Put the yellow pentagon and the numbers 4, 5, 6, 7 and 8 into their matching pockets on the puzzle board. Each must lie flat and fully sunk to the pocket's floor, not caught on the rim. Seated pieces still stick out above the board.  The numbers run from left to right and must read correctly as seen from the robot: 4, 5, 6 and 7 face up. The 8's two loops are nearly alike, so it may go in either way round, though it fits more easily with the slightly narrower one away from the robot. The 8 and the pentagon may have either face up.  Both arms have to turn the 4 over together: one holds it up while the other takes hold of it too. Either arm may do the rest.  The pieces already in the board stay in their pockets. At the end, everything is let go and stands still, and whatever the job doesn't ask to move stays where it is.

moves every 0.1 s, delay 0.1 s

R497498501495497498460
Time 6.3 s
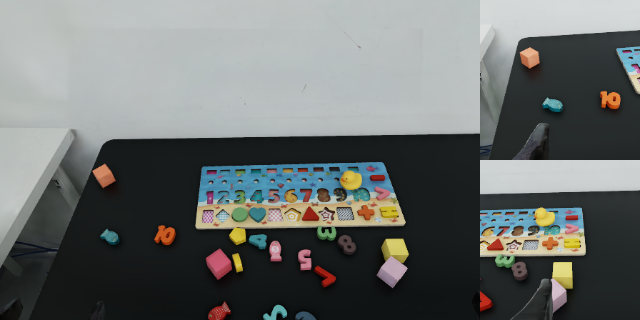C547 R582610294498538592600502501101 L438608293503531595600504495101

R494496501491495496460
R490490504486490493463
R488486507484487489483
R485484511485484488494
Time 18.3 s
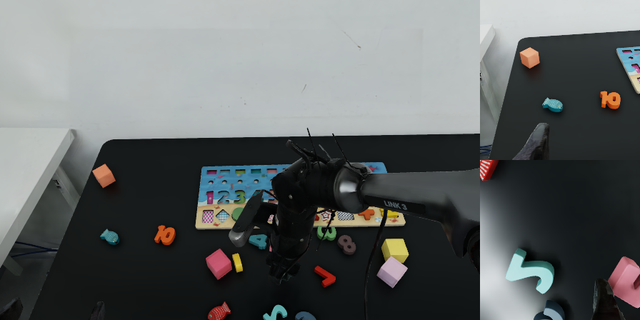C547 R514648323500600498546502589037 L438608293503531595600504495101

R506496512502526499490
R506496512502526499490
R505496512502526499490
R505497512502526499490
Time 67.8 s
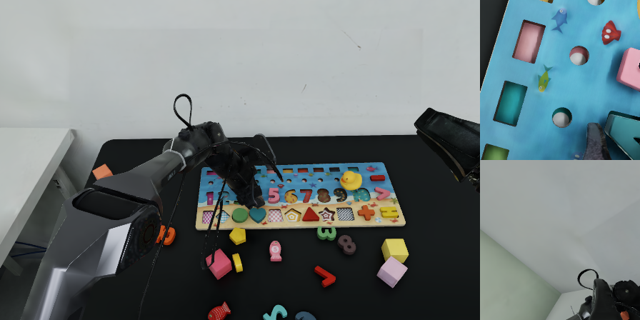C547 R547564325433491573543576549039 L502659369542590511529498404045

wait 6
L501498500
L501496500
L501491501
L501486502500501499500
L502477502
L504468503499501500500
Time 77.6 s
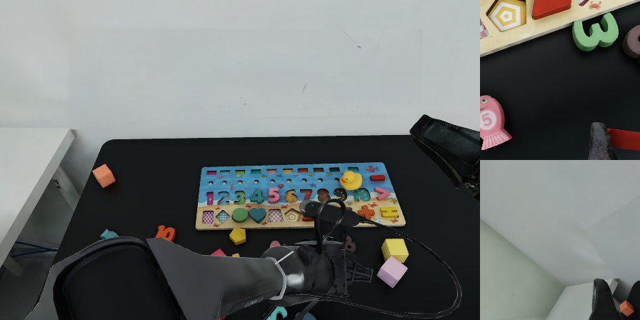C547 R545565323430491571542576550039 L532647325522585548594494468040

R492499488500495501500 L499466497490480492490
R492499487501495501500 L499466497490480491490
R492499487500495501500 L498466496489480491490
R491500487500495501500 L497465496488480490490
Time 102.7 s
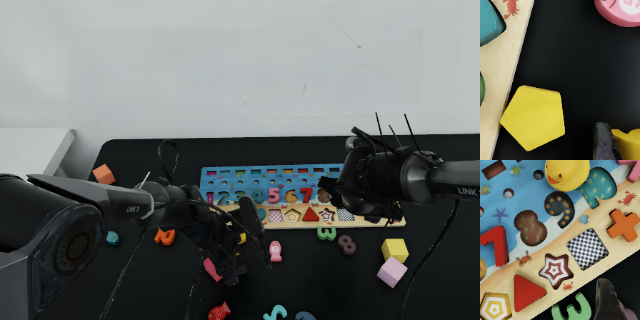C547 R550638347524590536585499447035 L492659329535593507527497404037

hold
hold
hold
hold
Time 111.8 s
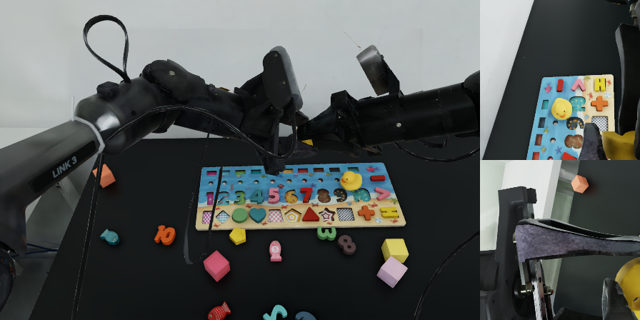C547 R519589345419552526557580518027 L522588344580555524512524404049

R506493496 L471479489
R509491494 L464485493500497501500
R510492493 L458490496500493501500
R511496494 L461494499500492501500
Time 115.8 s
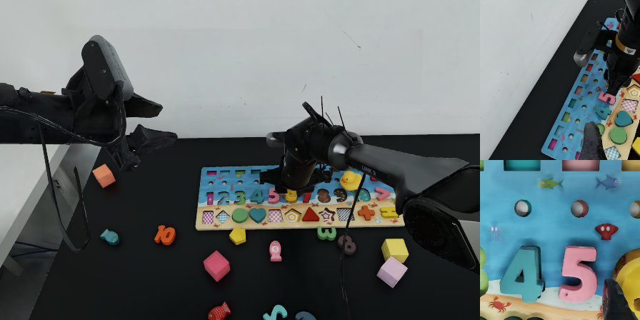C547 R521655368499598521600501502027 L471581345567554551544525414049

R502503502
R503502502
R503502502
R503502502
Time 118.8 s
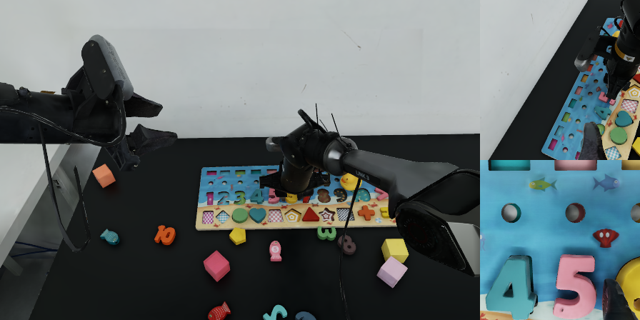C547 R522658369501598522600498501027 L471581345567554551544525414049

R500502499
hold
hold
hold
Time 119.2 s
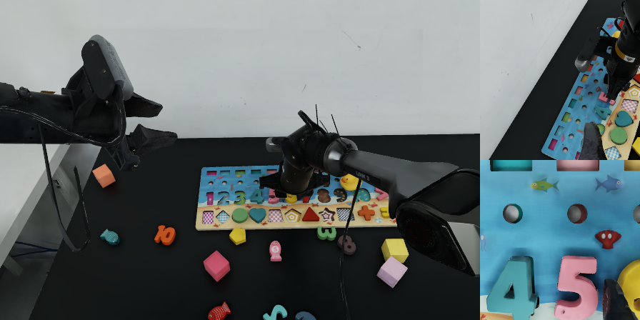C547 R521659369501597522600499502027 L471581345567554551544525414049

hold
R500501499499500499514
R500501499499500499506
hold
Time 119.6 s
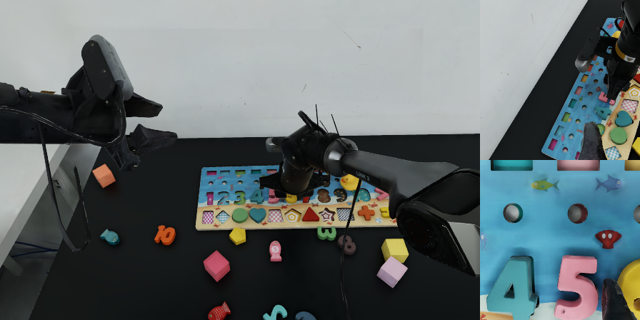C547 R521659369501597523600499502031 L471581345567554551544525414049

hold
hold
hold
hold
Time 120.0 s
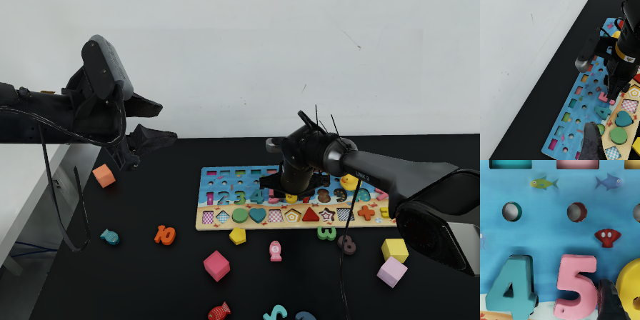C547 R522659369501598522600498502032 L471581345567554551544525414049

hold
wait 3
R500497500
R500495501
R500490502
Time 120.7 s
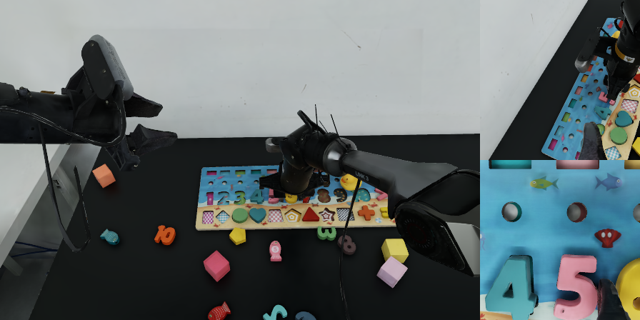C547 R522659369501598522600498502032 L471581345567554551544525414049

R499485503
R498474506
R497464509
R485455501503500502500
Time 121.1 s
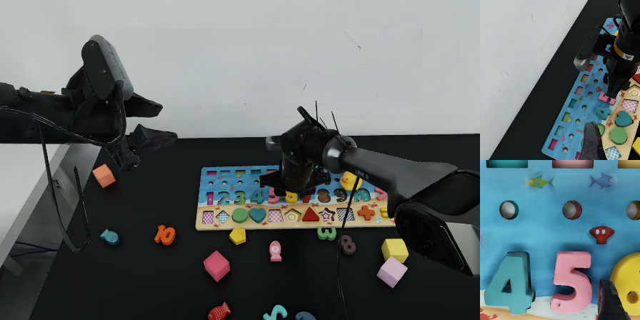C547 R522656369503598520600496502032 L471581345567554551544525414049

R475450491505500503500
R466461480506500503500
R463473474507500503500
R472487477506500502500
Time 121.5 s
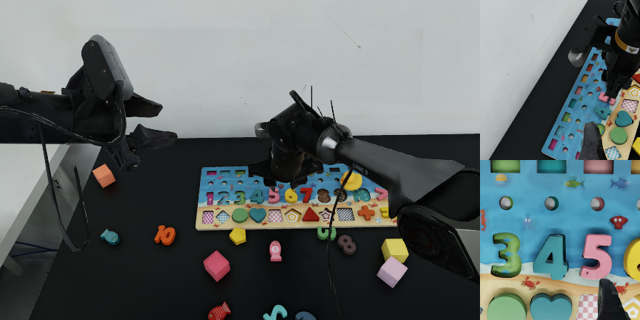C547 R515645365502597523600497503032 L471581345567554551544525414049

R475495477505500502500
R474497476505500502500
R477495480505501503500
R475496478505500503500
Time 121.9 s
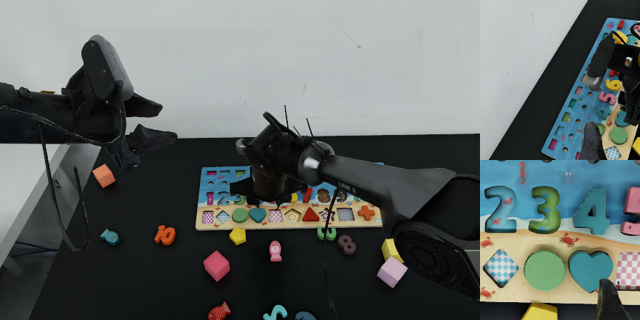C547 R507646356503597525600496504032 L471581345567554551544525414049

R474495477505500503500
R476495478505500503500
R478494481505500503500
R481493485504500504500
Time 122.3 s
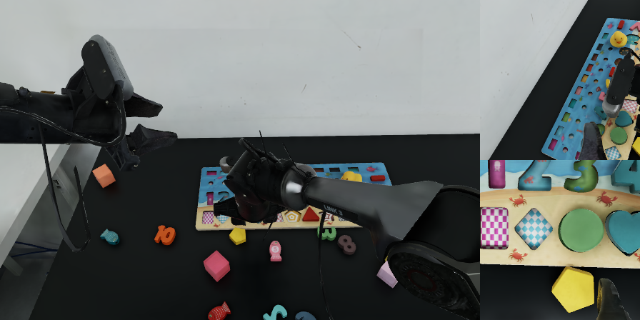C547 R500648347503596528600495504032 L471581345567554551544525414049

R484491488504500504500
R487491491503500503500
R488490493503500503500
R490491495503500503500
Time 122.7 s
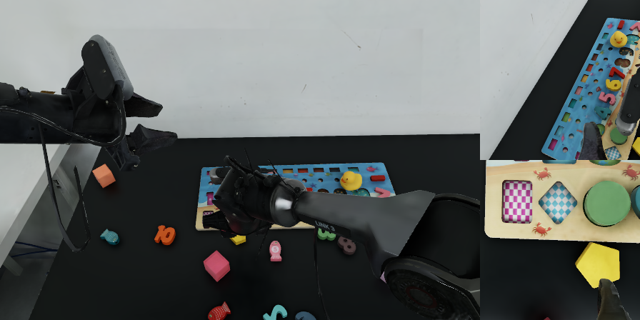C547 R496649342502596529600496505032 L471581345567554551544525414049

R491491496503500503500
R492491496503500503500
R491491496503500503500
R492491497503500503500
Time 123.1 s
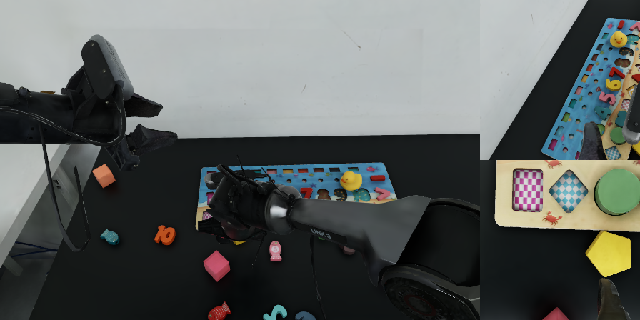C547 R494649340502595530600496505032 L471581345567554551544525414049

R493490499503500503500
R495490501502500503500
R496490502502500503500
R497490502502500503500
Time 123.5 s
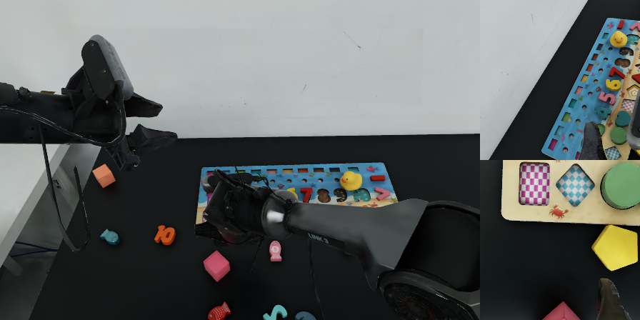C547 R493649339502595531600496505032 L471581345567554551544525414049

R497490502502500503500
R497492502
R498495502
hold
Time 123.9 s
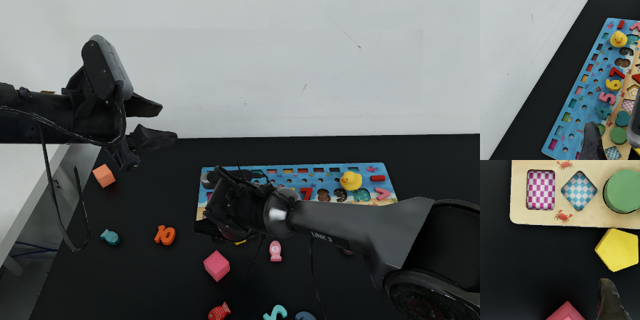C547 R492647339500595532600498505032 L471581345567554551544525414049

hold
hold
R500511504500500499514
R500520507499500499514
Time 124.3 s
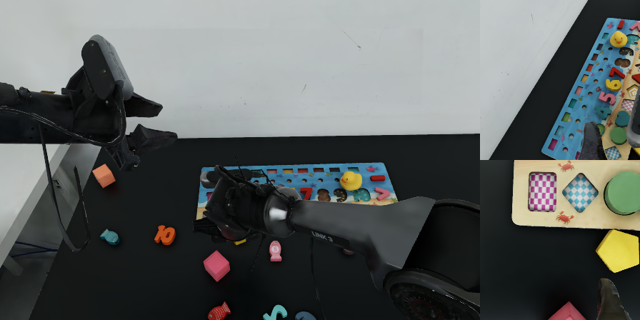C547 R492647340500595533600499505035 L471581345567554551544525414049

R500525509499500499507
R499525509
R500521509
R501516509
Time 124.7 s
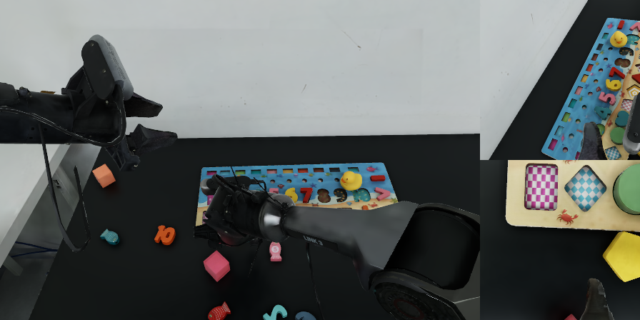C547 R491653340500595532600498506046 L471581345567554551544525414049

R500512509
R500510510
R500510510
R501510509
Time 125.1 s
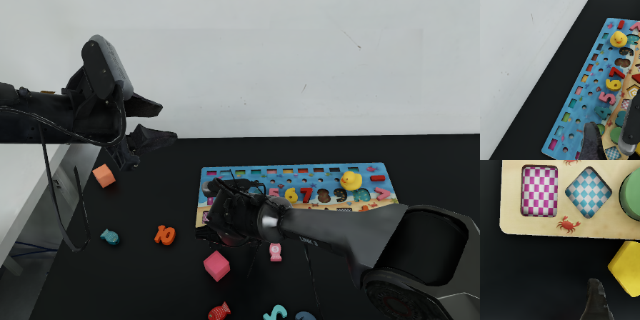C547 R491656342500595532600498506046 L471581345567554551544525414049

R501509509
R501508509
R501506508
R501504506
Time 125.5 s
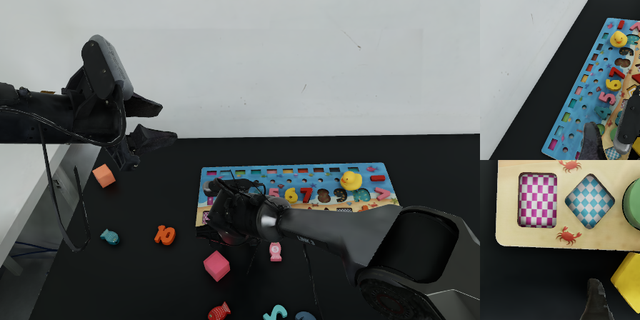C547 R491658344500595532600498505046 L471581345567554551544525414049

R501503504
R501503503
R502504503
R501504503
R501503503
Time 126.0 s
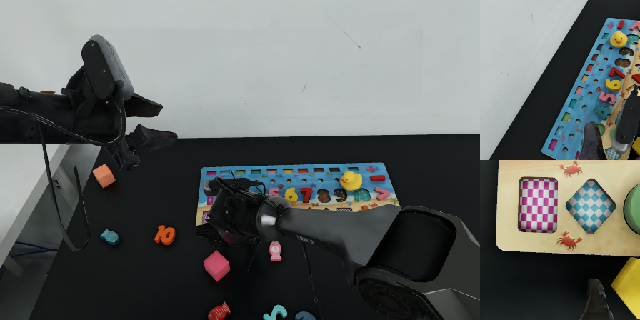C547 R491659345500595532600498505046 L471581345567554551544525414049

R501502501
hold
hold
hold
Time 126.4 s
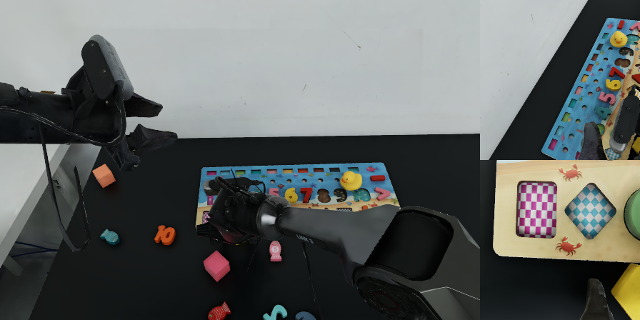C547 R491659345500595532600498506046 L471581345567554551544525414049

R501500499500500500460
R501500499500500500460
R501500499500500500468
R501501499500500500468
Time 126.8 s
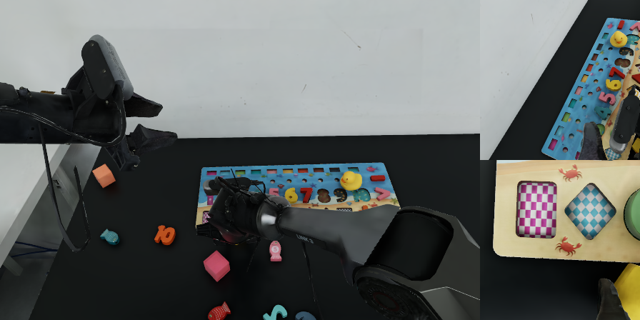C547 R491659345500595532600498506033 L471581345567554551544525414049

R500501499500500500468
R500500499
R501500499
R501501499
R500500500
hold
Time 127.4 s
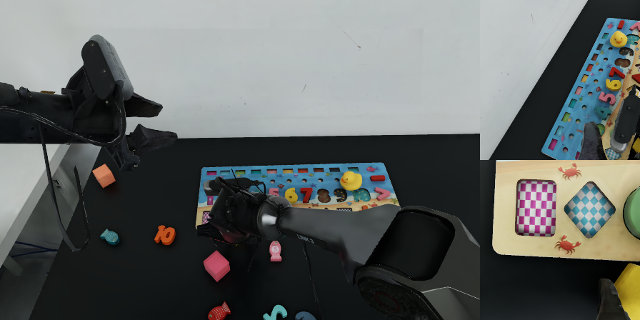C547 R491659345500595532600498506033 L471581345567554551544525414049

hold
R500491501
R500481502
R499472503
R497465504
R498465506499494501490
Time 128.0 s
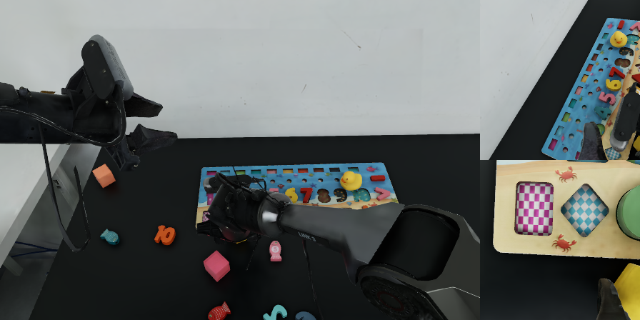C547 R492656345501595532600497506033 L471581345567554551544525414049

R501469507497488500490
R509472510495482499490
R514473512495478499490
R520476514496476500490
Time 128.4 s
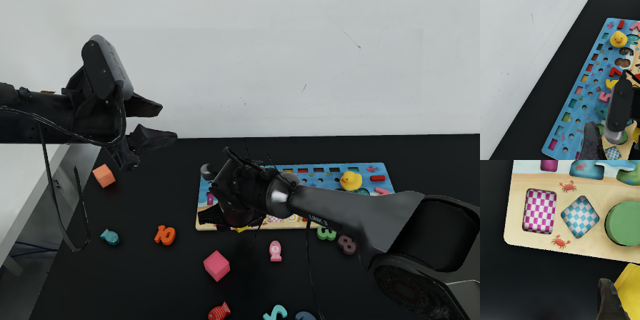C547 R494648347499596527598496519033 L471581345567554551544525414049

R523478516497475502490
R528486516498475502490
R530493516499475503490
R530499517502475504490
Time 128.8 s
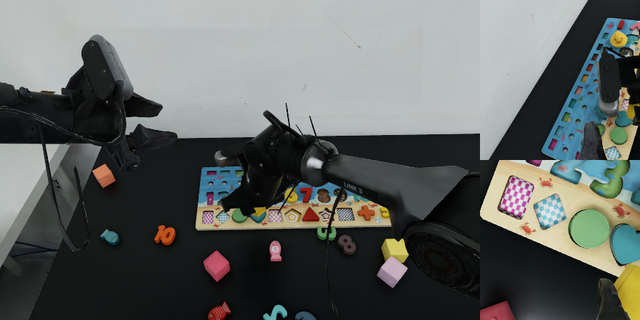C547 R503643352492597521590498544033 L471581345567554551544525414049

R530502517504475505490
R528508516506476504490
R524511514507479504490
R519512511507483504490
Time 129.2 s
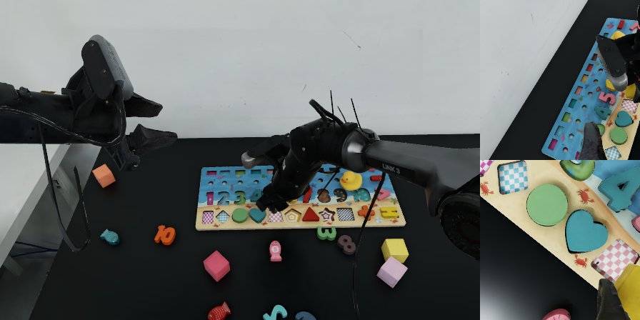C547 R514647356484597518575500566033 L471581345567554551544525414049

R512511507506487503490
R506509504505491503490
R502507502504493503490
R501506501503495503490
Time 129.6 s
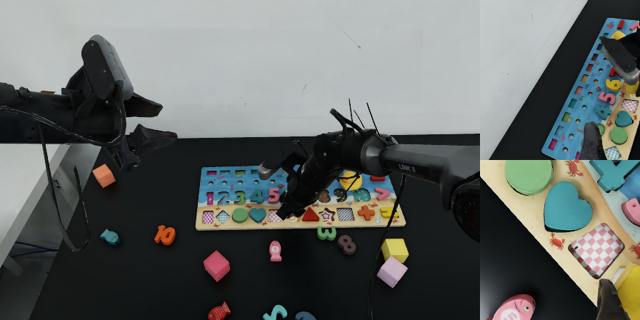C547 R519652357479596519565499576033 L471581345567554551544525414049

R501505501503496502490
R502505502502497502490
R501505502502497502490
R502505502502497502490
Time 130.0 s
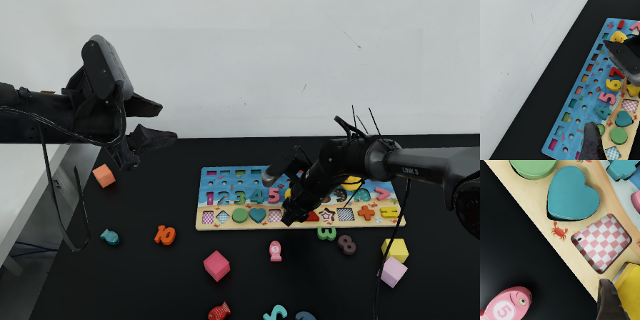C547 R520655356477595519561499579033 L471581345567554551544525414049

R502506501502498501490
R501505502
R499502502
R499501503
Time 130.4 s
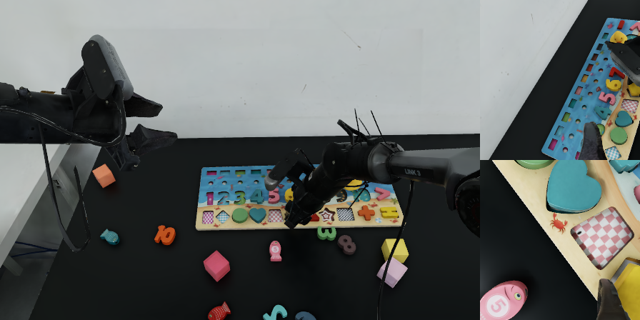C547 R521656356476595520559498581033 L471581345567554551544525414049

R499501502
R499501502
R499500502
R499500502
hold
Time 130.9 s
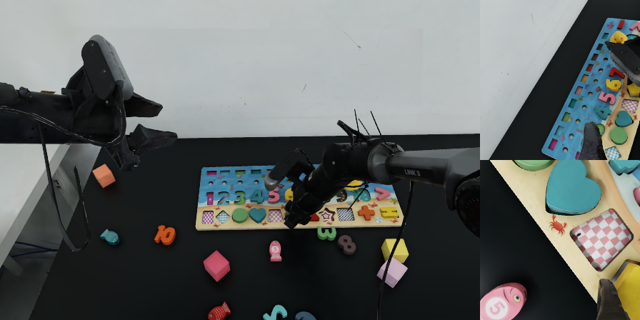C547 R521656356475595520559498581033 L471581345567554551544525414049

hold
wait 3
R499500501
R499501501
R499502501
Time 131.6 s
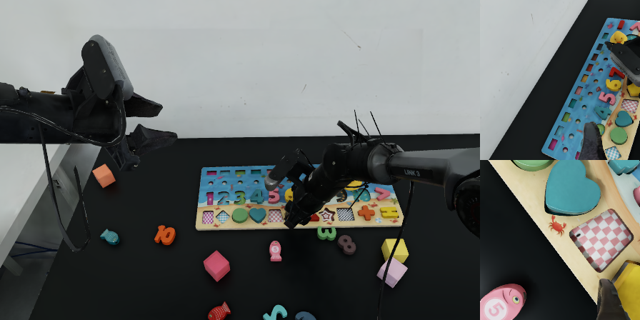C547 R521657356475595520559499581033 L471581345567554551544525414049

R500502501
R500502501
R500501500500499500490
hold
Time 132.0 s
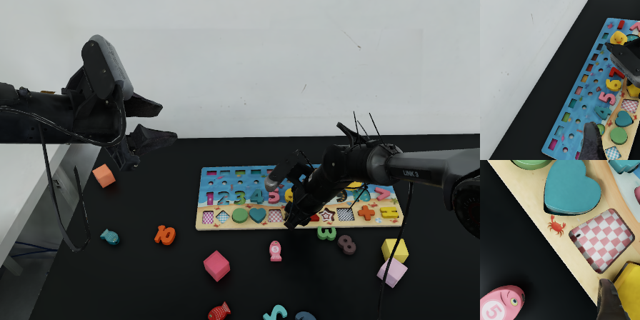C547 R521657357475595520559498581033 L471581345567554551544525414049

hold
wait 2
R499501500
hold
R499501500
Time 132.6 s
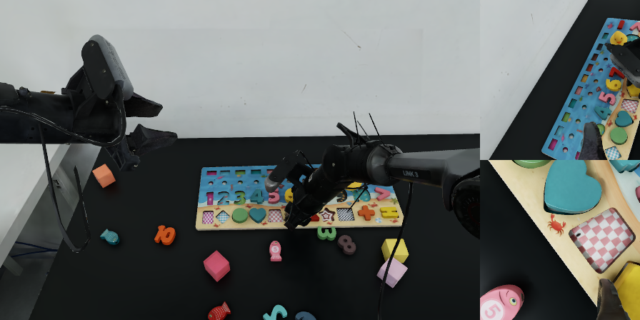C547 R521658357475595520559498581033 L471581345567554551544525414049

R499502500
R499503500
R499504500
R499503500
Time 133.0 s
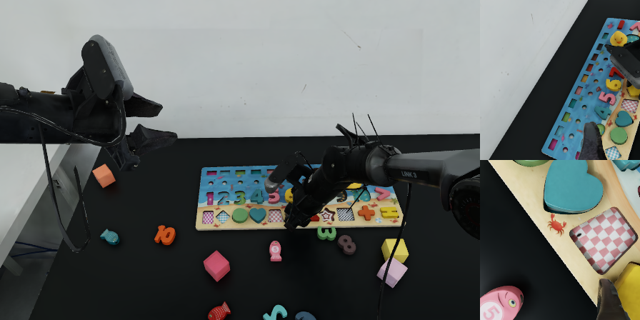C547 R521659356475595520559499581033 L471581345567554551544525414049

R499502500
R500502500
R500502500
R500503500
R500502500
R500502500
R500502500
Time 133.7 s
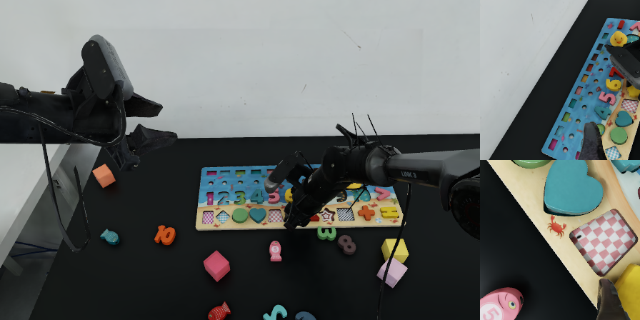C547 R520659357475595520559499581033 L471581345567554551544525414049

R500502499
R500502499
R500502499
R500502499499500500514
R500502499499500500510
R500502499499500500508
R500502498
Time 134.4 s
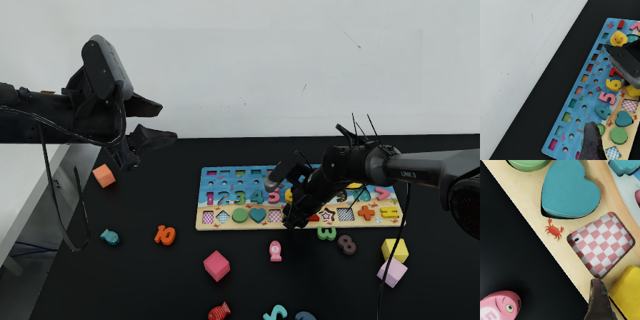C547 R520659357475595520559498581042 L471581345567554551544525414049

R501501498
R501501498
R501502498
R501502498
R500501498
R500501498
R500501498
hold
R500498500
R500495500
R499490501
R498485502
R497474504
R495464507
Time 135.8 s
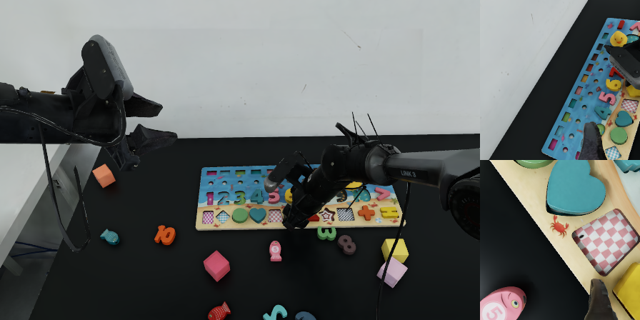C547 R520658356475595517559501581042 L471581345567554551544525414049

R505451503503506500500
R514439498504512500500
R524452489503514499500
R531472482502513498500
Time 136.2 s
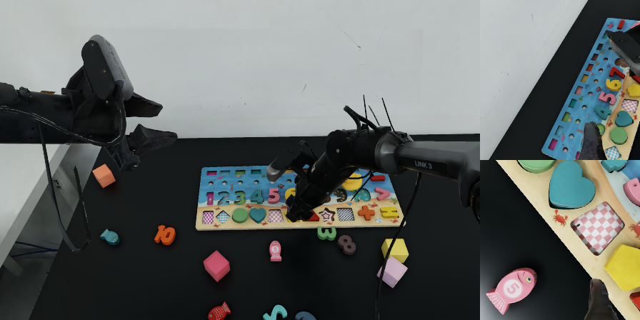C547 R523648354478596517564501577042 L471581345567554551544525414049

R535487478501513498500
R536491479503512499500
R534490481504512500500
R531489484505510500500
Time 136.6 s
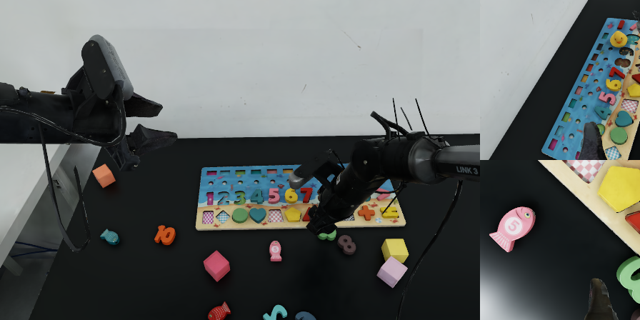C547 R534647343484597515573502568042 L471581345567554551544525414049

R520487494506507500500
R517488496506506500500
R516489497505505500500
R517491496504505500500
